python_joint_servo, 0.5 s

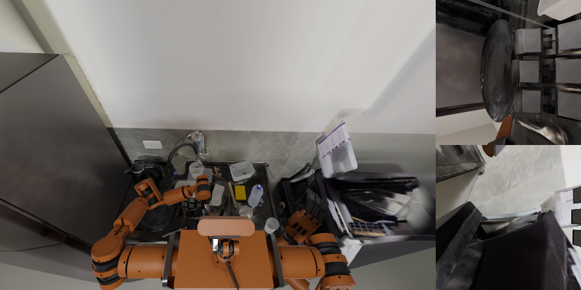R joints 86 -69 -135 -103 -121 102 116, 325 -433 265, 79 -2 -61, -1 100 -3, 114, tips -129 -30 147, -227 -162 111, -204 -195 108, -175 -220 96. L joints -150 -94 -25 91 123 113 1, 297 209 199, -29 95 9, 68 27 -69, 16, tips -133 67 122, -113 86 118, -88 110 117, -65 133 105. Camera -120 35 1258, 68 -2 -74, 0 -100 3
right.servo_j([1.498, -1.211, -2.353, -1.789, -2.120, 1.781, 2.016])
right.gripper.move(0.114)
right.move_thumb(-0.129, -0.030, 0.147)
right.move_index(-0.227, -0.162, 0.111)
right.move_middle(-0.204, -0.195, 0.108)
right.move_ring(-0.175, -0.220, 0.096)
left.servo_j([-2.615, -1.636, -0.435, 1.589, 2.143, 1.980, 0.012])
left.gripper.move(0.016)
left.move_thumb(-0.133, 0.067, 0.122)
left.move_index(-0.113, 0.086, 0.118)
left.move_middle(-0.088, 0.110, 0.117)
left.move_ring(-0.065, 0.133, 0.105)

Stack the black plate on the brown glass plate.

right.move_index(-0.226, -0.162, 0.111)
left.servo_j([-2.594, -1.561, -0.540, 1.526, 2.202, 2.004, 0.006])
left.gripper.move(0.015)
left.move_ring(-0.064, 0.133, 0.105)
